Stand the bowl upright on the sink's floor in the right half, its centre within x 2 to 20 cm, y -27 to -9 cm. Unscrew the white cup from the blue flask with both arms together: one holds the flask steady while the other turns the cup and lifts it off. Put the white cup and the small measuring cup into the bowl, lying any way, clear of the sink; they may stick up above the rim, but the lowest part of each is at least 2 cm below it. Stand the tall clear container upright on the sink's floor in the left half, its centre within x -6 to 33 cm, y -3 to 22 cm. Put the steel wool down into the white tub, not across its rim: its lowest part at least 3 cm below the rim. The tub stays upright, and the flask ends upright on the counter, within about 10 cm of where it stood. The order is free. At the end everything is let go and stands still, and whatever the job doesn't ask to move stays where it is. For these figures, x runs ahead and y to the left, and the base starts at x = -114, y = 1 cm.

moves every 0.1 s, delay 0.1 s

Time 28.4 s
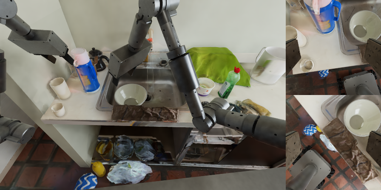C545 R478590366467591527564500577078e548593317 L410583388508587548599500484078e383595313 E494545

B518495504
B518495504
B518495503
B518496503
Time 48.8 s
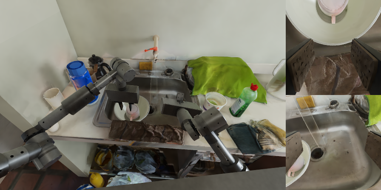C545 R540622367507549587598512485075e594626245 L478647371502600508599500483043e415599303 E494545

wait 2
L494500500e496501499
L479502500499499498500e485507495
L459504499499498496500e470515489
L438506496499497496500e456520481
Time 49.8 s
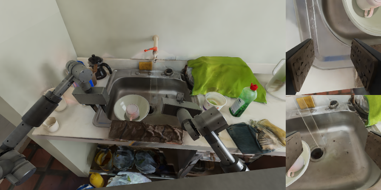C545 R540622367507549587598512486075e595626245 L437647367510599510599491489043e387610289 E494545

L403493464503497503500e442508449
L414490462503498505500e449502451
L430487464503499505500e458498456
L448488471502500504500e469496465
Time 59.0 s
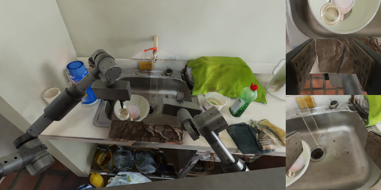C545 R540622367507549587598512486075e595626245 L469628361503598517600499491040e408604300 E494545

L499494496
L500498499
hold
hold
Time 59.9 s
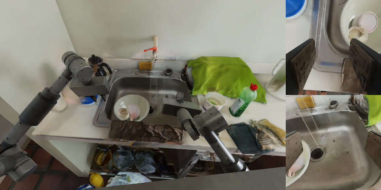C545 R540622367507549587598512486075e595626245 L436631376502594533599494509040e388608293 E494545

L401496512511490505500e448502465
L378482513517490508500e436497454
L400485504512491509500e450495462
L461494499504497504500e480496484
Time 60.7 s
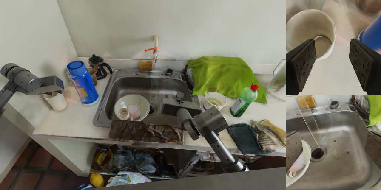C545 R540622367507549587598513486075e595626245 L382627384485583553596500526040e358609274 E494545

hold
R507505499498503500500e500500500
R526518496494510500500e501499499
R549531489491519499500e503499497
R567538480489527499500e505499496
R575538471489531499500e506499496
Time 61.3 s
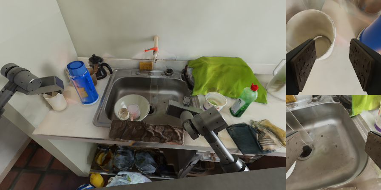C545 R554631362523557579593511465075e595626245 L382627384485583553596500526040e358609274 E494545

R574533464491532498500e506499495
R565525463493530497500e505499495
R550516467495524497500e504499497
R529507478498514498500e503499498
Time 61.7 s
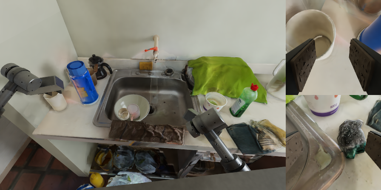C545 R583644347556564552567502426075e597626243 L382627384485583553596500526040e358609274 E494545

R510502492499505499500e502499498
hold
hold
hold
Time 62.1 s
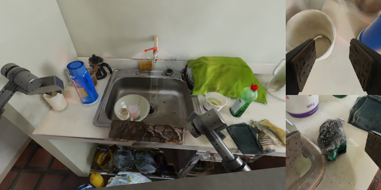C545 R589646343561564546560500420075e598626243 L382627384485583553596500526040e358609274 E494545

hold
R506511507500502500500
R513523514500505500500
R514523513500504500500
R511520510
R508516507
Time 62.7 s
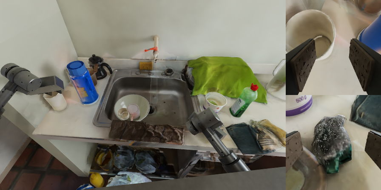C545 R594655348563564543556500417075e599626245 L382627384485583553596500526040e358609274 E494545

R506512504
R504508503
R503505502
R502502501500501500495
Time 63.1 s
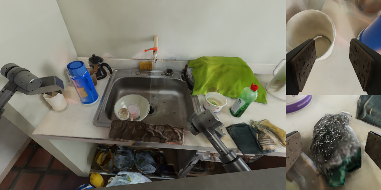C545 R595659350563564543556500417075e600626245 L382627384485583553596500526040e358609274 E494545

R500500500500501500495
R500500500500500500494
R500500500500500500494
R500499500500500500494
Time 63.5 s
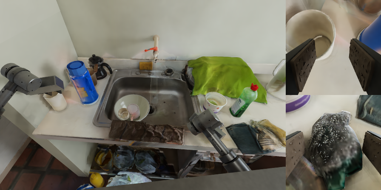C545 R596659350564564543556500417067e600626245 L382627384485583553596500526040e358609274 E494545

R500499500500500500494
R500500500500500500494
R500500500500500500494
R500499500500500500494
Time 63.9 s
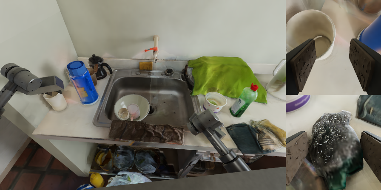C545 R596660350564564543556500417057e600626245 L382627384485583553596500526040e358609274 E494545

R500499500500500500494
R500500500500500500494
R500500500500500500494
R500499500500500500494
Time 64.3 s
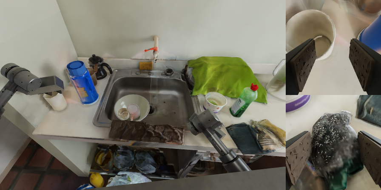C545 R596660350564564543556500417052e600626245 L382627384485583553596500526040e358609274 E494545

R500499500500500500495
R500500500500500500494
R500500500500500500495
R500499500500500500495
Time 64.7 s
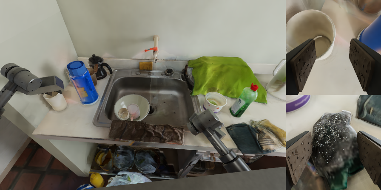C545 R596659350564564543556500417050e600626245 L382627384485583553596500526040e358609274 E494545

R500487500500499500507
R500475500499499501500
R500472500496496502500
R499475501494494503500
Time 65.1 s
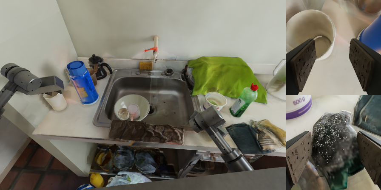C545 R596652349562566542559497419050e600626247 L382627384485583553596500526040e358609274 E494545

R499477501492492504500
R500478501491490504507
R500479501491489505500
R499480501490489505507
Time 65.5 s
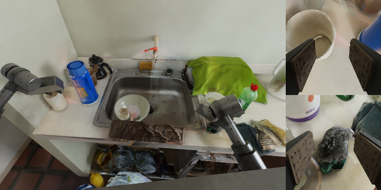C545 R596644350553575541569491428046e600626250 L382627384485583553596500526040e358609274 E494545

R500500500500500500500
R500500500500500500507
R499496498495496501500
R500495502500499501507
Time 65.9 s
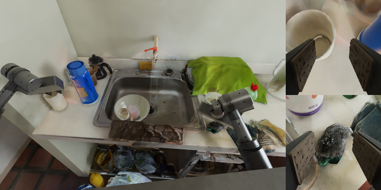C545 R596641349548578539573489432043e600626252 L382627384485583553596500526040e358609274 E494545

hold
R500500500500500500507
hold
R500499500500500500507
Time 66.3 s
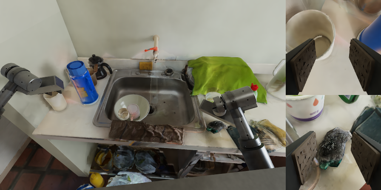C545 R596640350548578540573490432039e600626253 L382627384485583553596500526040e358609274 E494545

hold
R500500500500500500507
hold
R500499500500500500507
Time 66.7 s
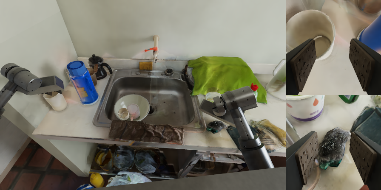C545 R596640350548578540573490432036e600626253 L382627384485583553596500526040e358609274 E494545

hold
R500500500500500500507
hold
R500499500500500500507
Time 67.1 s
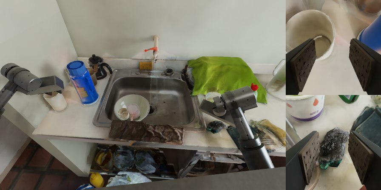C545 R596640350548578540573490432033e600626253 L382627384485583553596500526040e358609274 E494545

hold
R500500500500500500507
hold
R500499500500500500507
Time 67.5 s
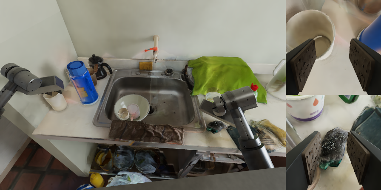C545 R596640350548578540573490432029e600626253 L382627384485583553596500526040e358609274 E494545

hold
R500500500500500500507
hold
R500499500500500500507
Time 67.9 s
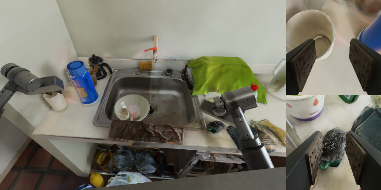C545 R596640350548578540573490432026e600626253 L382627384485583553596500526040e358609274 E494545

hold
R500500500500500500507
hold
R500499500500500500507
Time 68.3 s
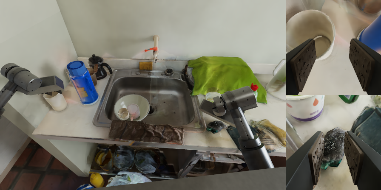C545 R596640350548578540573490432022e600626253 L382627384485583553596500526040e358609274 E494545

hold
R500500500500500500507
hold
R500499500500500500507
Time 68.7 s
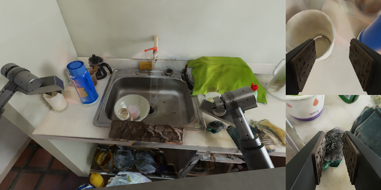C545 R596640350548578540573490432019e600626253 L382627384485583553596500526040e358609274 E494545

hold
R500500500500500500507
hold
R500499500500500500507
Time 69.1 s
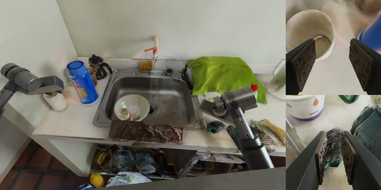C545 R596640350548578540573490432015e600626253 L382627384485583553596500526040e358609274 E494545

hold
R500500500500500500507
hold
R500499500500500500507
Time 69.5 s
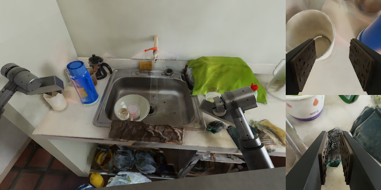C545 R596640350548578540573490432012e600626253 L382627384485583553596500526040e358609274 E494545

hold
R500500500500500500507
hold
R500499500500500500507
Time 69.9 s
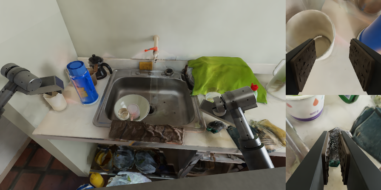C545 R596640350548578540573490432009e600626253 L382627384485583553596500526040e358609274 E494545

hold
R500500500500500500507
hold
R500499500500500500507
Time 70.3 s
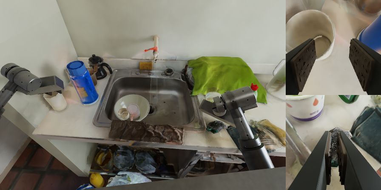C545 R596640350548578540573490432005e600626253 L382627384485583553596500526040e358609274 E494545

hold
R500500500500500500507
hold
R500499500500500500507
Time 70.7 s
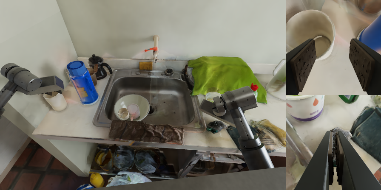C545 R596640350548578540573490432002e600626253 L382627384485583553596500526040e358609274 E494545

hold
R500500500500500500507
hold
R499502500502505499515
R498505499505510497515
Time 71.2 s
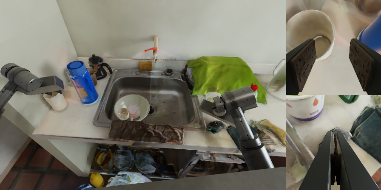C545 R597641350549578539571490430011e599626253 L382627384485583553596500526040e358609274 E494545

R497507498505511497518
R496507498505511497514
R496507498505511497518
R496506498504510497515
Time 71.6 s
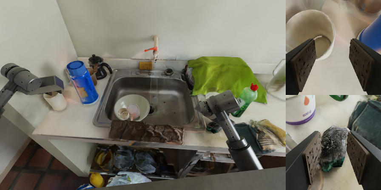C545 R596644349558573536559493419035e596627253 L382627384485583553596500526040e358609274 E494545

R496506499505510497518
R496507499505511497515
R498508499504510497518
R498509499504509498514
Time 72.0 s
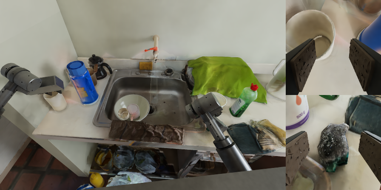C545 R594647349568567530543497410070e591626255 L382627384485583553596500526040e358609274 E494545

R500513500503507498507
R503516501502505499505
R506518502501503499500
R508519503
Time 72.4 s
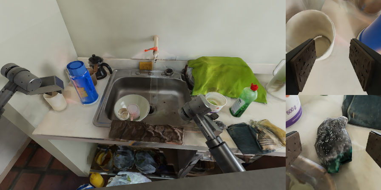C545 R594653349572564527536500407077e589626255 L382627384485583553596500526040e358609274 E494545

R507516502
R507513502
R505508502
R503505501
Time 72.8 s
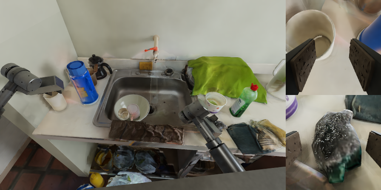C545 R597659350572564527536500407077e590626255 L382627384485583553596500526040e358609274 E494545

R501502500501500500495
R500500500501500500495
R500500500500500500493
R500500500500500500493
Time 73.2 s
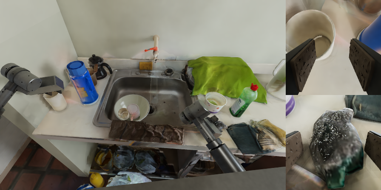C545 R598660350572564527535500406072e591626254 L382627384485583553596500526040e358609274 E494545

R500500500500500500493
R500499500500500500493
R500499500500500500493
R500500500500500500493
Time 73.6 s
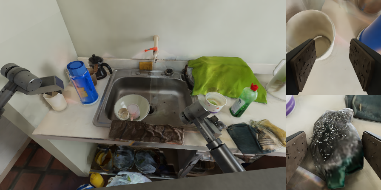C545 R598660350572564527535500406061e591626254 L382627384485583553596500526040e358609274 E494545

R500500500500500501493
R500500500500500500493
R500499500500500500493
R500499500500500500493
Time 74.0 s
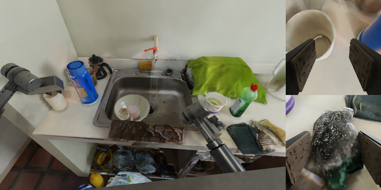C545 R597660350572564527535500406052e591626254 L382627384485583553596500526040e358609274 E494545

R500500500500500500493
R500500500500500500495
R500499500500500500506
R500487500499500501500
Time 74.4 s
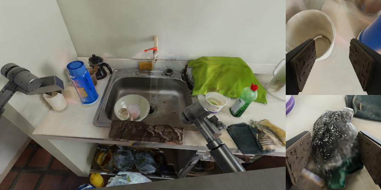C545 R597660350572564527535500406051e591626254 L382627384485583553596500526040e358609274 E494545

R500476500498499501500
R500474501497496502500
R500475501495493503500
R500476500493490504500
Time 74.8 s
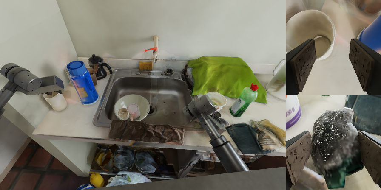C545 R598652350569567528540496408051e591626256 L382627384485583553596500526040e358609274 E494545

R499479500491488505500
R500480501491487506500
R500479501490487506500
R499479501490487506500
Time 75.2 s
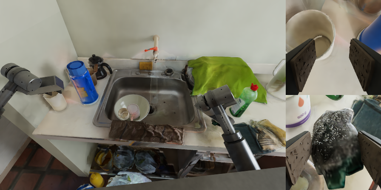C545 R597642350558576529557488419051e593626259 L382627384485583553596500526040e358609274 E494545

R499479501490487507500
R499479501490487506500
R499479502491487506500e507497528
R500482501492488506500
